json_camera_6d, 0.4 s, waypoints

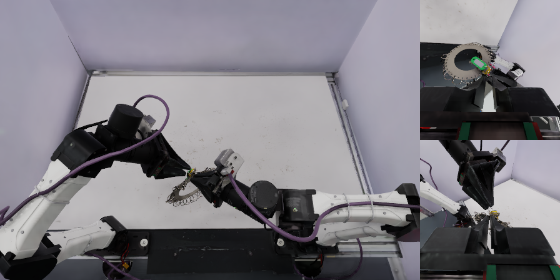R -34 96 682, -84 -44 33, 54 -66 52, 2. L -68 68 676, 71 17 68, 57 -71 -41, 15. Camera 946, 0 -52 -86
{"right": {"position": [-0.034, 0.096, 0.682], "rotation": [0.011, -0.611, -0.792, 0.544, -0.661, 0.517], "gripper": 0.002}, "left": {"position": [-0.068, 0.068, 0.676], "rotation": [-0.414, -0.679, 0.606, 0.567, -0.713, -0.413], "gripper": 0.015}}

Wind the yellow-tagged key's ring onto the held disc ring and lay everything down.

{"right": {"position": [-0.034, 0.096, 0.682], "rotation": [0.011, -0.611, -0.792, 0.543, -0.661, 0.518], "gripper": 0.000}, "left": {"position": [-0.068, 0.069, 0.682], "rotation": [-0.431, -0.684, 0.589, 0.577, -0.711, -0.402], "gripper": 0.014}}
